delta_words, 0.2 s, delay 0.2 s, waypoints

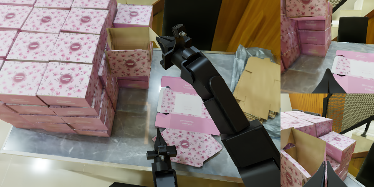R 32 478 448, -59 9 80, 80 -2 59, 2. L 24 704 215, -9 -1 100, 100 -1 9, 0. Camera 834, -5 88 47, 100 6 0

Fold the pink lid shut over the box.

R right 8 down 18 away 40 cw 3 close 2 L right 1 tipaway 0
